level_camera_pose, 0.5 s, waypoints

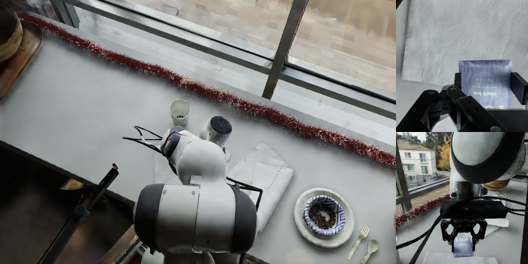R -5 1180 435, -24 97 -5, -24 -1 97, 63. Camera 1270, 1 89 45, 100 -1 0
R499795359476597495476499597063

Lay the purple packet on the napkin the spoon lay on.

R490813365474597498492500600023
